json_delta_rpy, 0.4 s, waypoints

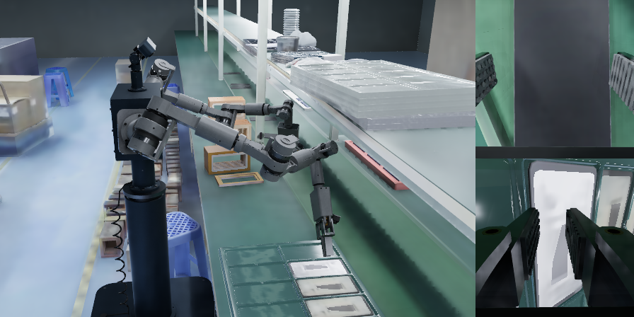R 544 -443 39, 0 -61 -79, 0 -79 61, 20. L 637 479 29, 13 41 -90, 91 -41 -5, 79. Camera 87 -1704 829, 13 93 -34, 99 -13 0

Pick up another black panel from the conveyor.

{"right": {"position": {"x": -18.6, "y": 6.5, "z": 32.8}, "rotation": {"roll": -2.4, "pitch": -0.1, "yaw": 0.2}, "grip": 0.76}, "left": {"position": {"x": 1.2, "y": 2.4, "z": 2.4}, "rotation": {"roll": 0.1, "pitch": -0.2, "yaw": 0.2}, "grip": 1.00}}
